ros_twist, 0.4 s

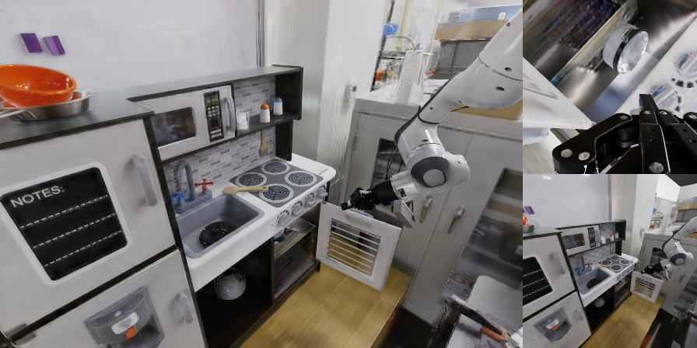R 559 -213 213, 73 40 -55, 18 66 73, 0. Camera 221 451 732, 66 -58 -48, -67 -74 -4

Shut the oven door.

twist: {linear: {x: -0.002, y: -0.116, z: -0.001}, angular: {x: -0.16, y: -0.04, z: 0.22}}
gripper: {position: 0.000}
